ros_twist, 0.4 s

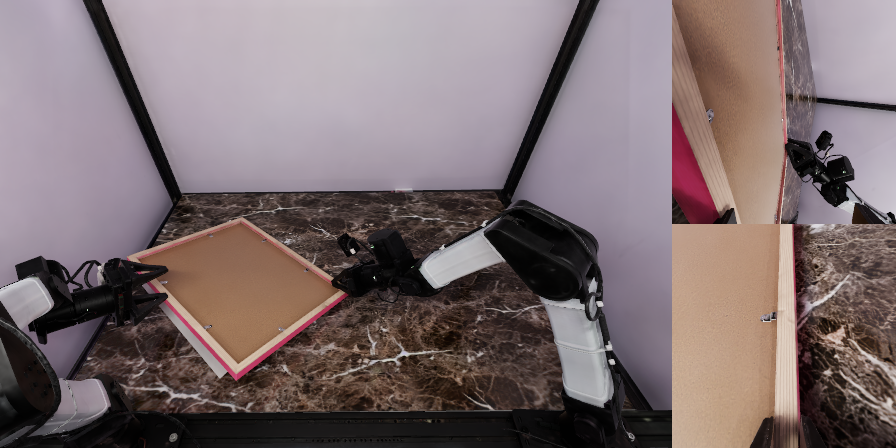R 336 16 25, 33 76 -56, 69 -60 -41, 15. L 241 383 141, 64 -68 -35, 26 -24 94, 64. Camera -177 16 671, 75 1 -66, 0 -100 -1

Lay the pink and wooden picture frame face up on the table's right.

right_twist: {linear: {x: -0.006, y: 0.002, z: -0.001}, angular: {x: 0.01, y: 0.01, z: 0.03}}
right_gripper: {position: 0.000}
left_twist: {linear: {x: 0.000, y: 0.000, z: 0.000}, angular: {x: 0.00, y: 0.00, z: 0.00}}
left_gripper: {position: 0.065}
